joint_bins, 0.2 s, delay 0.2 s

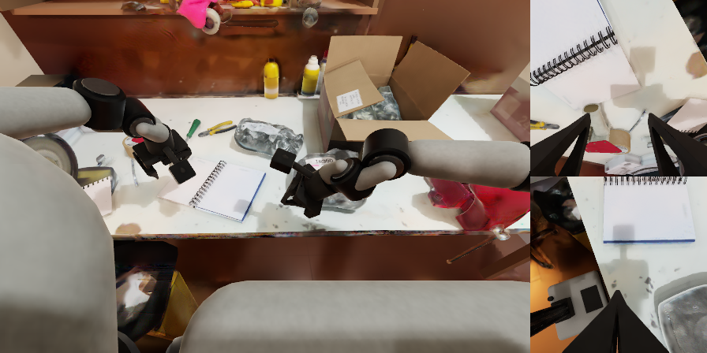R joints -54 55 -72 -133 54 42 -1, 378 14 109, 21 58 -79, 94 -35 0, 0. L joints -68 75 -71 -107 -30 -15 -64, 471 315 128, 19 18 -96, -70 72 0, 65. Torso joints 702. Base. Camera 63 60 517, 70 0 -72, 0 -100 0

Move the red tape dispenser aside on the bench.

128 128 128 128 128 128 128 0 128 128 128 128 128 128 128 186 128 136 130 128
